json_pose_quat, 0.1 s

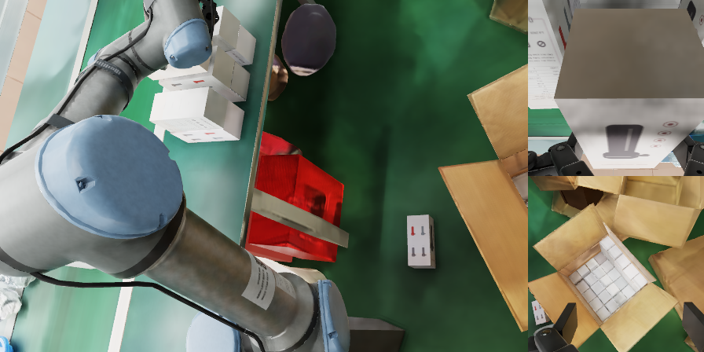R 368 -309 1148, 46 0 -89, 2 -100 1, 88. L 486 629 952, -17 65 -74, -97 -25 0, 74. Camera 205 -175 1584, 10 57 -81, 34 -79 -51
{"right": {"position": [0.368, -0.309, 1.148], "rotation": [0.003, 0.972, 0.012, 0.237], "gripper": 0.088}, "left": {"position": [0.486, 0.629, 0.952], "rotation": [0.221, -0.736, 0.573, 0.284], "gripper": 0.074}}

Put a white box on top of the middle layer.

{"left": {"position": [0.486, 0.629, 0.938], "rotation": [0.221, -0.736, 0.573, 0.285]}}
